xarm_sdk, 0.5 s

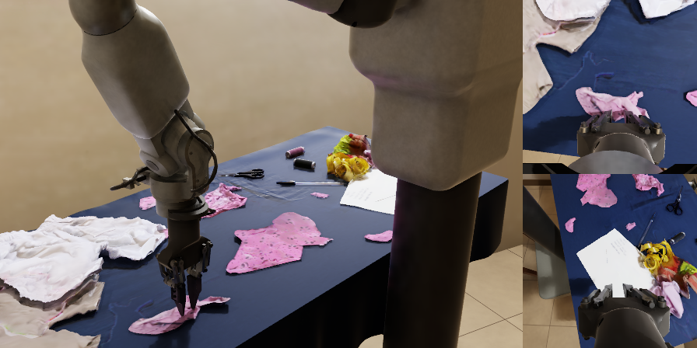R 255 -379 150, 9 37 -93, 97 -25 0, 23. L 222 341 16, -1 1 -100, 11 -99 -1, 25. Camera -498 880 625, 66 -65 -39, -70 -71 0
right.set_servo_cartesian([255.5, -378.6, 150.3, 180.0, -22.2, 75.6])
right.set_gripper_position(216)
left.set_servo_cartesian([222.3, 341.5, 16.2, -179.2, 0.3, 6.5])
left.set_gripper_position(240)

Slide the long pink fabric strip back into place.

right.set_servo_cartesian([255.2, -378.8, 150.1, 180.0, -22.2, 75.6])
right.set_gripper_position(209)
left.set_servo_cartesian([218.3, 332.0, 16.1, -179.5, 0.2, 10.7])
left.set_gripper_position(245)
